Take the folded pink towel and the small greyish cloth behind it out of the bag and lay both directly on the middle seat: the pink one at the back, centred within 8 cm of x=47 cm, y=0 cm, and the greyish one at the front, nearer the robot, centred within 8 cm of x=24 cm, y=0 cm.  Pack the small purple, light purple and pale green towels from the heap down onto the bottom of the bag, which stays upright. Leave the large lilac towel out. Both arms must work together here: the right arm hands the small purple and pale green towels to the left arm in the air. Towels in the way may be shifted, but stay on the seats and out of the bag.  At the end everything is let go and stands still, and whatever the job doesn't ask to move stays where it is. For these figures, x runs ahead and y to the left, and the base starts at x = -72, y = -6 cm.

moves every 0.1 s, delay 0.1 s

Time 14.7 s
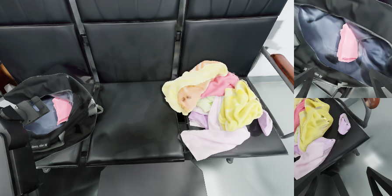C559 R629616256520573565585520452082e581568158 L388614306471582549577489563099e423602212

B510499500
B506499500
hold
hold
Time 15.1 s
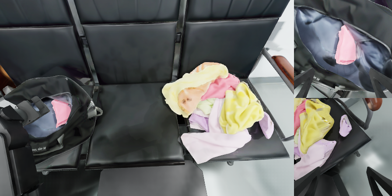C559 R631615250519573565586520452082e584568151 L389613298471582549576489564099e425601205

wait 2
L499510505496501499500
L498520509493501497500
L496538519487501494500
L495550525483502492500
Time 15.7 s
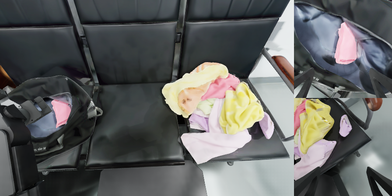C559 R631615250519573565586520452082e584568151 L389616299472584546577491563099e424601206

L494558528481502491500e477493545
L493560525479501491500e477490547
L494549518482502494500
L496536514488501495500
